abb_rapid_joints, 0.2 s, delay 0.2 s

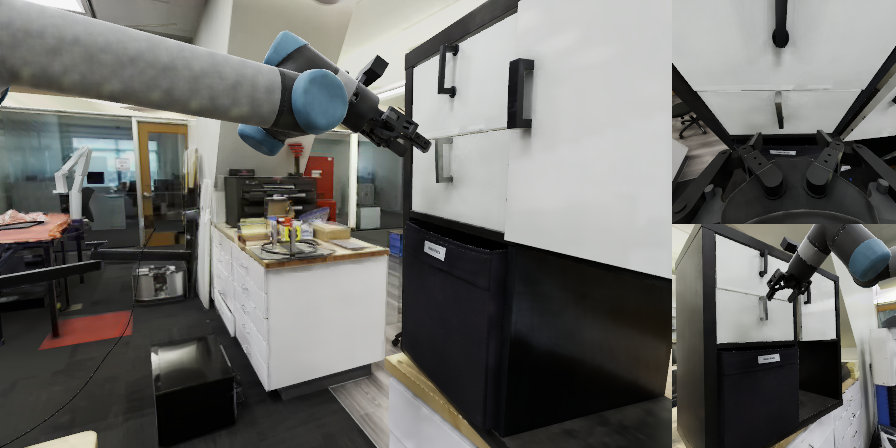R joints -178 -82 87 -152 -105 6, 705 91 527, 82 -23 -52, -25 -97 5, 85. Camera 239 -439 484, 49 86 -14, 87 -49 2
MoveAbsJ [-178.4,-81.9,86.6,-152.4,-104.9,6.1], vmax, fine, tool0;
g_MoveTo 84.9;

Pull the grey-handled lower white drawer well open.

MoveAbsJ [-176.7,-79.7,84.8,-155.9,-106.1,5.3], vmax, fine, tool0;
